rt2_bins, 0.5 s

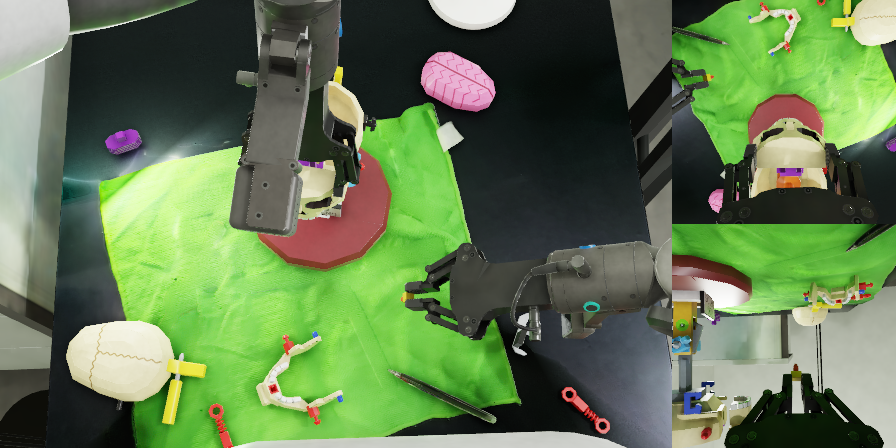R 269 -64 136, 5 87 -50, -100 5 0, 9. L 353 45 254, -24 4 -97, 20 98 -1, 63. Camera 105 19 891, 30 -1 -95, -3 -100 0

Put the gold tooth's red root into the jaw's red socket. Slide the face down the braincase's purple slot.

0 128 128 128 128 128 128 255 134 127 127 128 128 127 180
